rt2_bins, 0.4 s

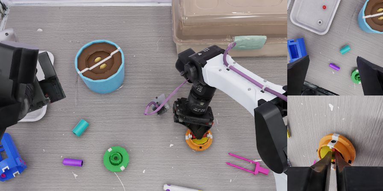R 266 -103 35, -43 24 -87, 90 4 -43, 8. L 281 284 257, 63 28 -73, 40 -92 -1, 90. Camera 0 8 856, 42 4 -90, 2 -100 -4

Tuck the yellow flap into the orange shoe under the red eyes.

0 130 128 129 121 156 124 251 128 128 128 128 128 128 0
